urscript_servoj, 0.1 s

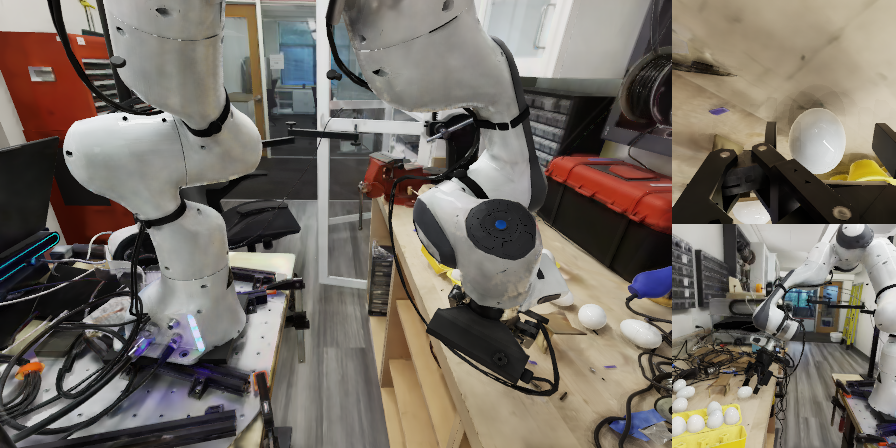R joints -57 32 48 -137 57 170 -117, 529 -30 31, 35 42 -83, -72 69 5, 72. Camera 220 -484 467, 3 90 -44, 100 -3 2
servoj([-0.9936, 0.5532, 0.8401, -2.3977, 0.9882, 2.9715, -2.0506])
rq_move(45)

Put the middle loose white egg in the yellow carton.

servoj([-1.1385, 0.6860, 0.9610, -2.3784, 1.0413, 3.0179, -2.2738])
rq_move(46)
